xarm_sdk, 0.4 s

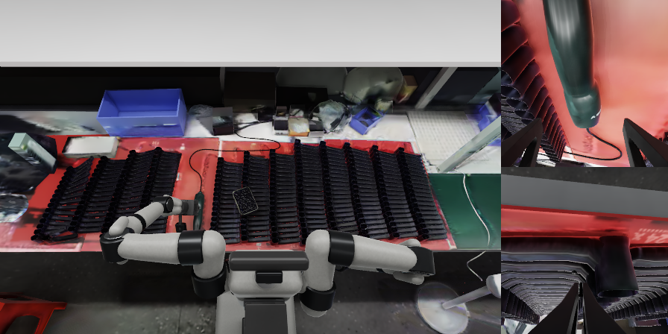R 211 -236 57, 52 11 -85, -15 99 3, 4. L 339 320 100, 31 -20 -93, 7 98 -19, 67. Camera -124 41 1289, 50 1 -86, 2 -100 1
right.set_servo_cartesian([210.7, -235.9, 57.3, 178.0, 32.2, -172.3])
right.set_gripper_position(36)
left.set_servo_cartesian([338.5, 320.1, 100.4, -168.4, 18.5, 179.9])
left.set_gripper_position(637)

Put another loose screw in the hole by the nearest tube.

right.set_servo_cartesian([209.3, -235.1, 56.2, 177.6, 31.8, -172.4])
right.set_gripper_position(0)
left.set_servo_cartesian([338.6, 320.3, 100.4, -168.4, 18.5, 179.9])
left.set_gripper_position(646)
